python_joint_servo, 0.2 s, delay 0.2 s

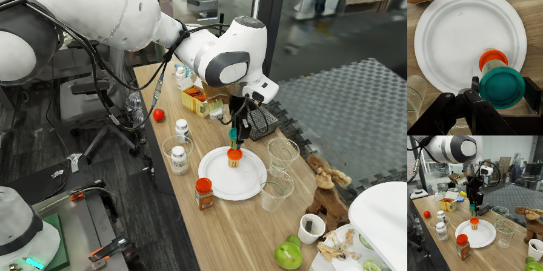R joints -14 21 13 -107 -7 128 21, 629 -20 144, 0 0 -100, 32 95 -1, 51. Camera 251 -506 742, 34 62 -70, 88 -48 0
arm.servo_j([-0.244, 0.373, 0.232, -1.874, -0.130, 2.235, 0.362])
arm.gripper.move(0.051)

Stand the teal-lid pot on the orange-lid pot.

arm.servo_j([-0.249, 0.390, 0.239, -1.865, -0.133, 2.237, 0.363])
arm.gripper.move(0.010)
